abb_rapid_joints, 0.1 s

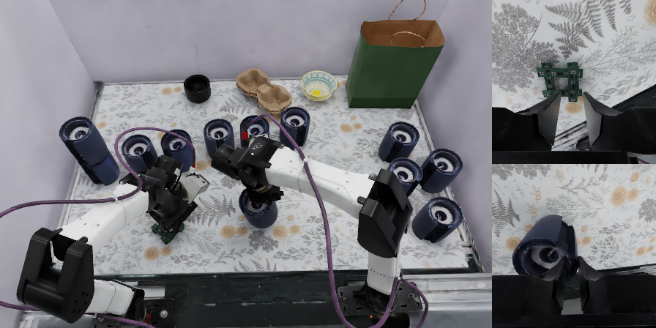R joints 55 106 94 -73 26 50, 238 -51 142, 41 -19 -89, 2 -98 22, 16. L joints -23 80 48 -44 4 24, 220 211 54, 19 -16 -97, -73 -68 -3, 35. Camera -178 11 952, 54 -1 -84, -6 -100 -3
T_ROB_R: MoveAbsJ [55.1,106.0,94.5,-73.5,25.6,50.2], vmax, fine, tool0;
T_ROB_R: g_MoveTo 15.6;
T_ROB_L: MoveAbsJ [-23.4,79.9,47.8,-44.4,4.3,23.5], vmax, fine, tool0;
T_ROB_L: g_MoveTo 34.5;

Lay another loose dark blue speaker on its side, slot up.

T_ROB_R: MoveAbsJ [54.7,104.5,93.9,-69.4,15.5,49.7], vmax, fine, tool0;
T_ROB_R: g_MoveTo 0.0;
T_ROB_L: g_MoveTo 34.8;
